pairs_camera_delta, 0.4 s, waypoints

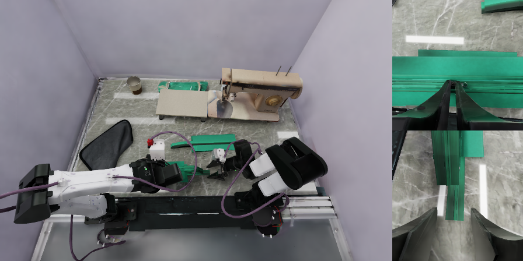R 58 185 867, -95 21 22, -7 -85 53, 48. L -161 151 774, -13 -29 95, 99 1 13, 10. Camera 861, 2 -51 -86

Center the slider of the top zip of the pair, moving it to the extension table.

R: position x=+0 y=-2 z=+0 rotation rx=+0.4 ry=+0.0 rz=+0.2 grip=+1 | L: position x=+10 y=-51 z=-14 rotation rx=+0.6 ry=+0.6 rz=+0.2 grip=-10
